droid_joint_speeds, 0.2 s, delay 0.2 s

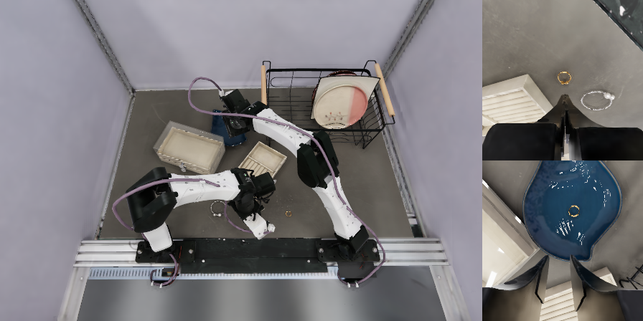R joints 42 135 122 -39 5 15, 435 77 95, 49 34 -80, 44 -89 -11, 30. L joints -66 98 63 -53 5 78, 141 46 50, -8 -6 -99, -59 81 0, 0. Camera -160 18 946, 48 3 -88, 0 -100 -3

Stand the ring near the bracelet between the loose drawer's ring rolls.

[0.00, 0.01, 0.01, -0.01, 0.00, 0.00, 0.66, 0.00, -0.01, -0.01, 0.00, 0.00, 0.00, 1.00]
